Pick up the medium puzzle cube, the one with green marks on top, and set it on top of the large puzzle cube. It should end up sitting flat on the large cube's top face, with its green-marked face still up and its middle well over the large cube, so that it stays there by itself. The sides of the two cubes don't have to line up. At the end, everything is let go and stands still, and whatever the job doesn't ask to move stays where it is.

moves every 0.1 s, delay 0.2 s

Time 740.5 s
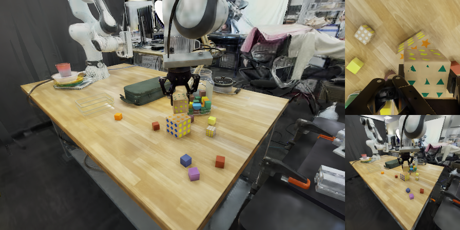C529 R505568391502600498401502485054e578424348

R494515505502501502490
R494514505502501502490
R494512505502501502490
R495510506502501502490
R495509506502501502490
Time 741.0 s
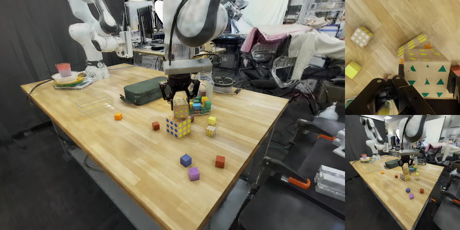C529 R505572391502600498401502485054e576425350

R495507506502501502490
R494506505502500502490
R494505505502500502490
R494505505502500502490
R495505505502500502490
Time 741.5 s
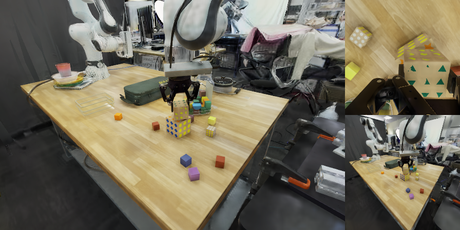C529 R505573391502600498401502485054e576426351

R495505504502500502490
R496504503
R497503502
R498501501
hold
hold
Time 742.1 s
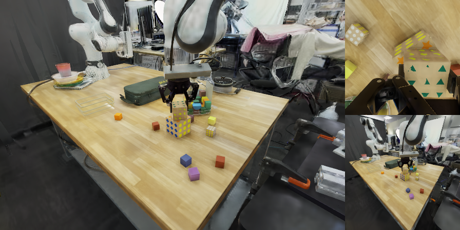C529 R503574392500600500401500485054e575427351

hold
hold
R501500500500501500533
R501500500500501500533
R501500500500500500533
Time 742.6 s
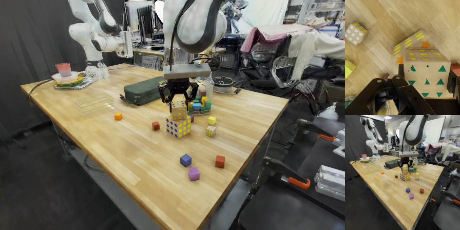C529 R503574392500600500401500485054e575427351

R500500500500500500526
R500500499500500500517
R500500499500500500509
hold
hold
